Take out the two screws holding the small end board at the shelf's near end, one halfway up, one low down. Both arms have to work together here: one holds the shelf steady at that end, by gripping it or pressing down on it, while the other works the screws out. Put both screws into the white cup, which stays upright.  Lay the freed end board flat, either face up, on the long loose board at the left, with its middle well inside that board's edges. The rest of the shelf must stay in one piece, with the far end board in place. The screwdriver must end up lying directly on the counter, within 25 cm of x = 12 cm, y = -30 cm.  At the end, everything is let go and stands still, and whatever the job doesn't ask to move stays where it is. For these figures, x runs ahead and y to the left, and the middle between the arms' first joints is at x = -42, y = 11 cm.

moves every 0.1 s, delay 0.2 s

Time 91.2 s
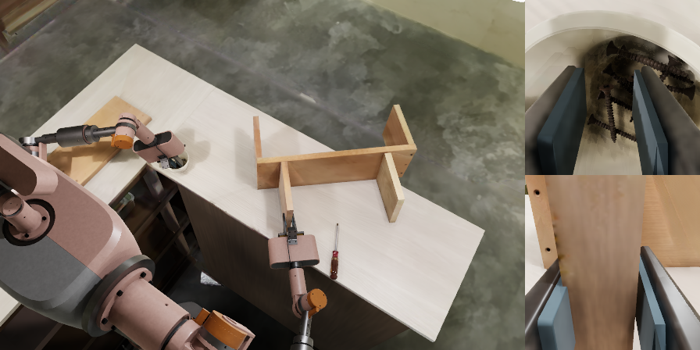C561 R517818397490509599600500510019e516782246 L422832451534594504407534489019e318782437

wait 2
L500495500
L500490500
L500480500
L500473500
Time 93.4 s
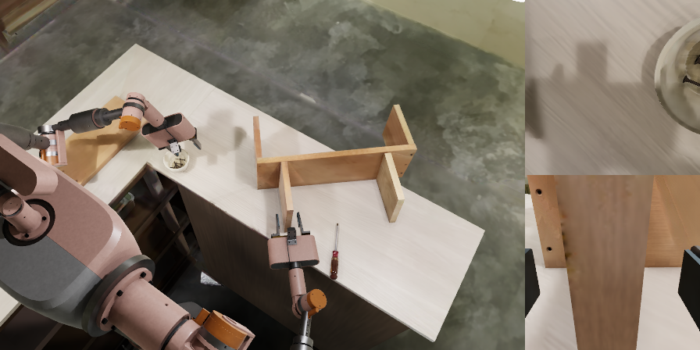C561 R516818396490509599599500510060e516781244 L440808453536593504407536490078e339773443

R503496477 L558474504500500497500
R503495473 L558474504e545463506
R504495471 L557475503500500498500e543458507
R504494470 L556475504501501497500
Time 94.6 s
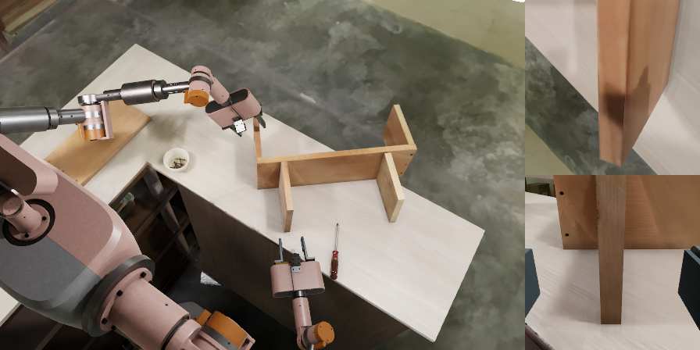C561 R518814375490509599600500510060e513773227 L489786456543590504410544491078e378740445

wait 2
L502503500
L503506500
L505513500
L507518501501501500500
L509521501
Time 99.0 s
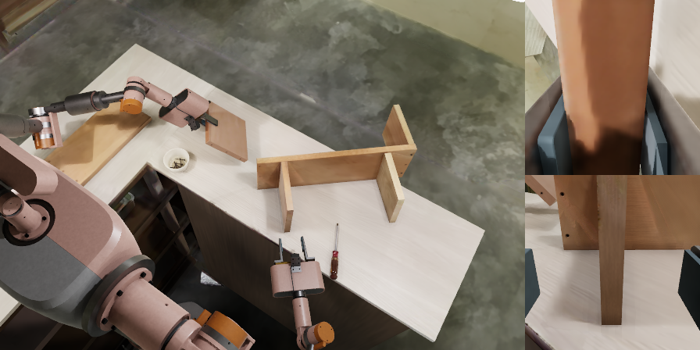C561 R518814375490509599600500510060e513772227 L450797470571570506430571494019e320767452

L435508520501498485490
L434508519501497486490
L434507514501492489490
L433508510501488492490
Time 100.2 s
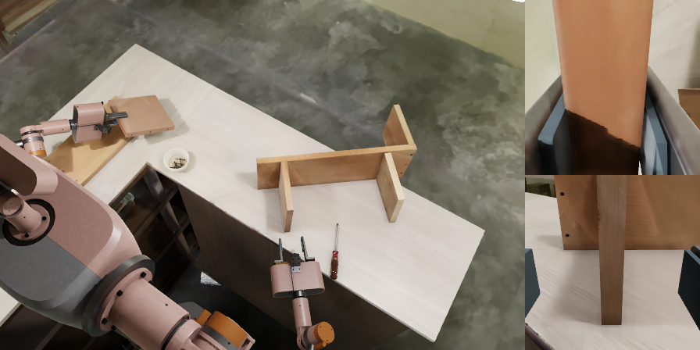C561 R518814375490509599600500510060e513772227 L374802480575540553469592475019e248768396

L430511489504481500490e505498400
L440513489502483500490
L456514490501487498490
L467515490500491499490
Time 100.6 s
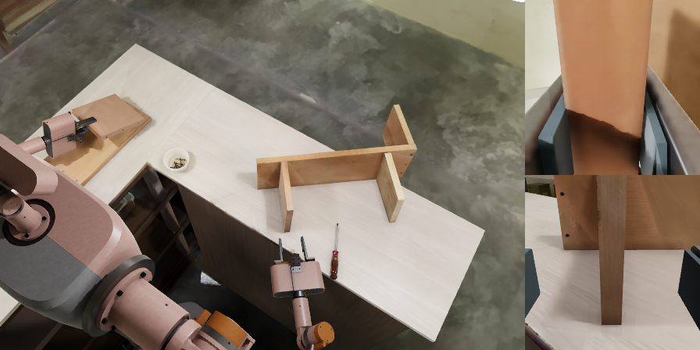C561 R518814375490509599600500510060e513772227 L347805476559535573477594473019e246764367

L481513492500495500490e521502465
L490510494
L497505497
L498501499
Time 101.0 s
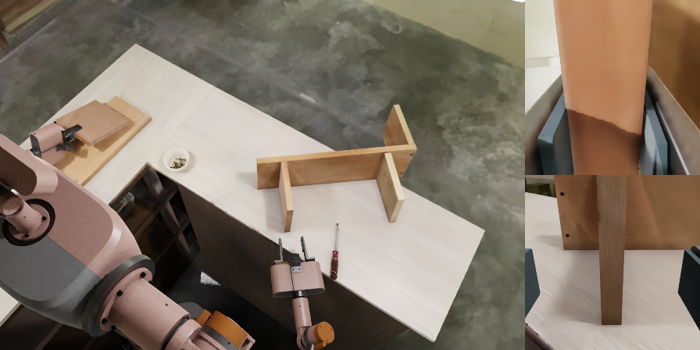C561 R518814375490509599600500510060e513772227 L339811472553535577480594472019e255766347

hold
hold
L500502499
L499504498
L497508498
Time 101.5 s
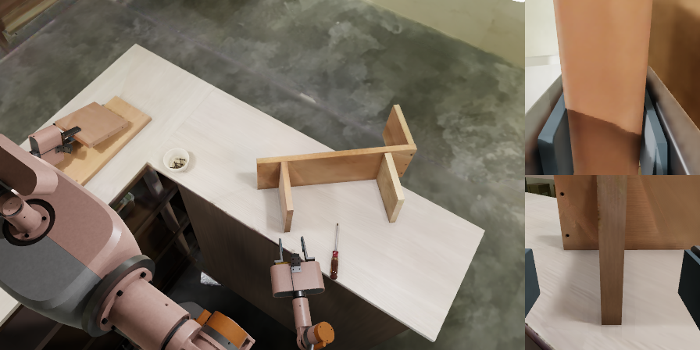C561 R518814375490509599600500510060e513772227 L338811472553535577480594472019e257766345

L497510498
L497512497
L497513497
L498511499
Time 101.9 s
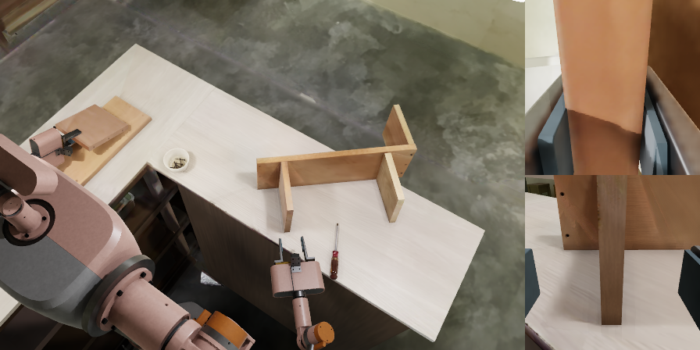C561 R518814375490509599600500510060e513772227 L337815471553535577480594472019e261768342

L499509500
L500505500
L500504500
L500502500
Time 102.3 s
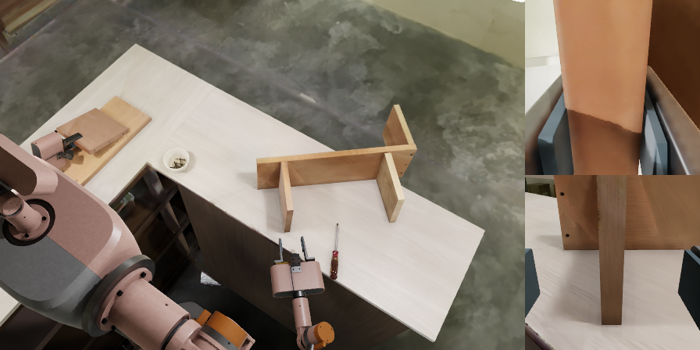C561 R518814375490509599600500510060e513772227 L337819470553534577481594472019e265769340

hold
hold
hold
L499501500499500500540
L499501500499500500540
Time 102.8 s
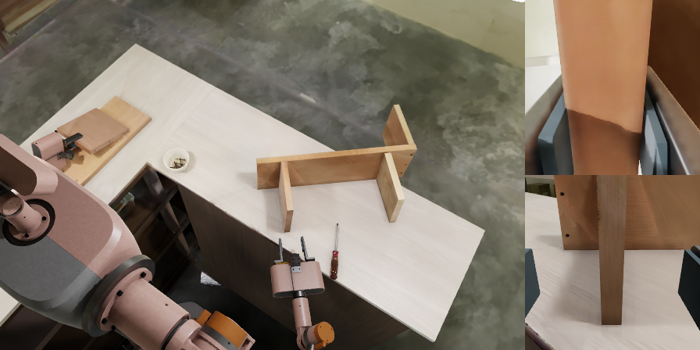C561 R518814375490509599600500510060e513772227 L337819470553534577481594472019e266770340

L500500500500500500540
L500499500500500499523
L500500500500500500511
hold
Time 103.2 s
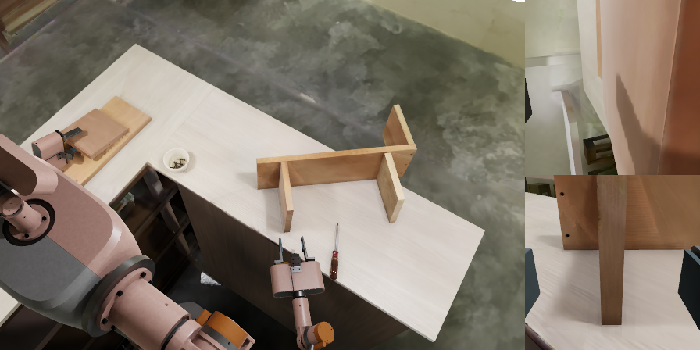C561 R518814375490509599600500510060e513772227 L337819470554534577481594472076e265770340

hold
hold
hold
hold
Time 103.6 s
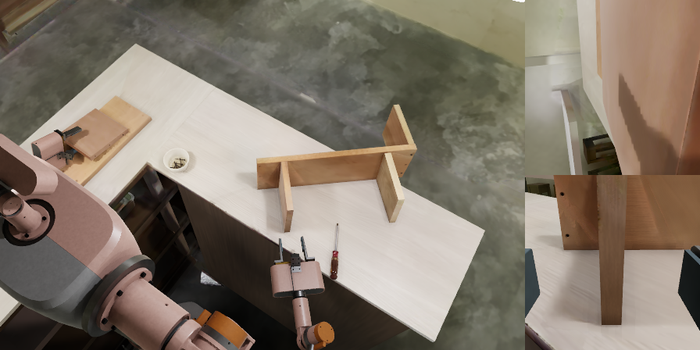C561 R518814375490509599600500510060e513772227 L337819471553535577480594472078e263769341

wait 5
L499500499498502501500
L499501497497503502500
L498501495496506504500
L496502492494507504500
L494502488495509505500
L492502486495511505500
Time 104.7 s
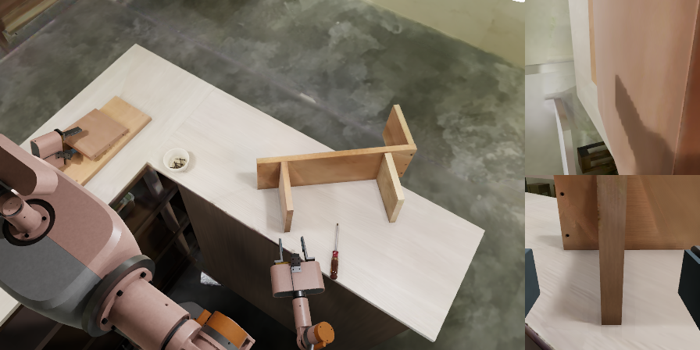C561 R518814375490509599600500510060e513772227 L336819469556541572475591467078e252763349

L490500484497511504500
L489498484499511502500
L489494484499509501500
L489490486500509501500
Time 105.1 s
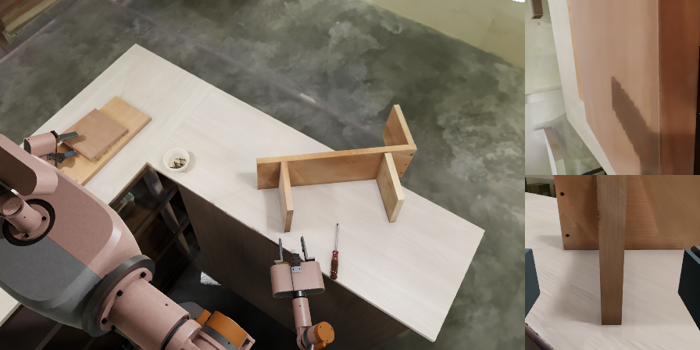C561 R518814375490509599600500510060e513772227 L333819463565546560466589468078e239752356

L491487489500508500500
L493485492500506500500
L495488495500504500500
L497491496500503500500
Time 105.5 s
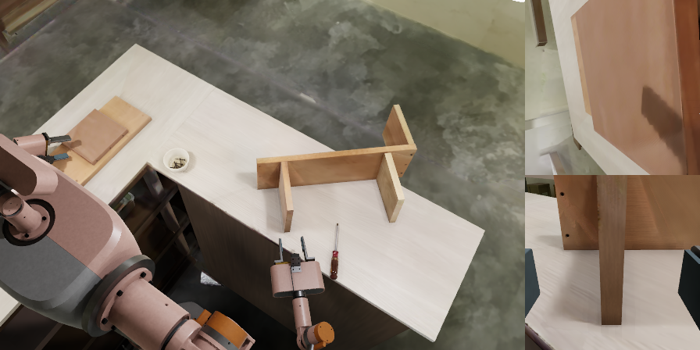C561 R518814375490509599600500510060e513772227 L329814458571547553462588472078e236745355

L498496498
hold
hold
hold
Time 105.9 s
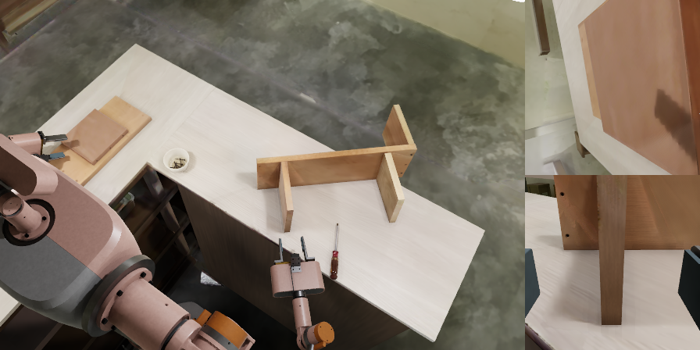C561 R518814375490509599600500510060e513772227 L329812457572547551462588473078e234742355

hold
hold
hold
hold
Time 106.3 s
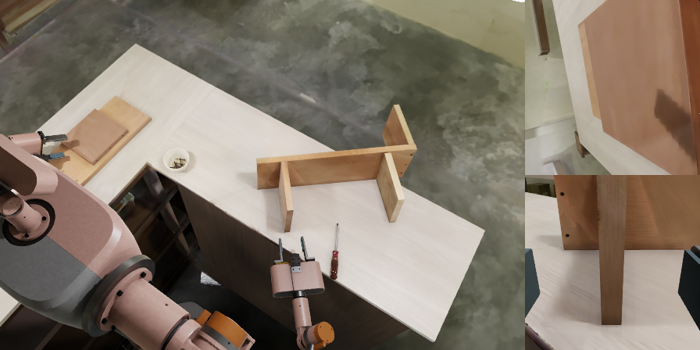C561 R518814375490509599600500510060e513772227 L329812457572547551462588473078e234742355

hold
hold
hold
hold
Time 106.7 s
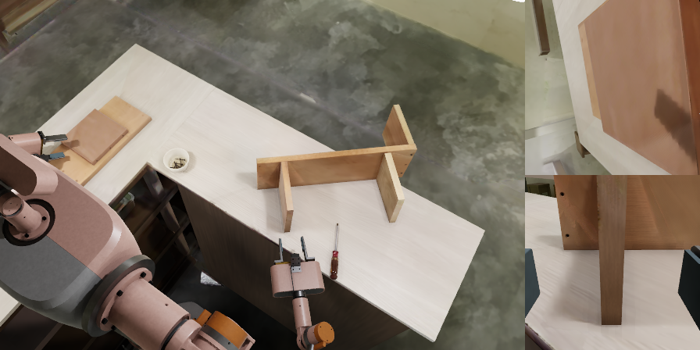C561 R518814375490509599600500510060e513772227 L329812457572547551462588473078e234742355

hold
hold
hold
hold
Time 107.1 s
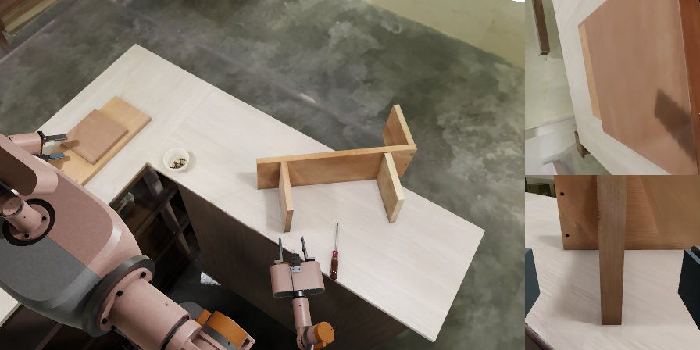C561 R518814375490509599600500510060e513772227 L329812457572547551462588473078e234742355

done
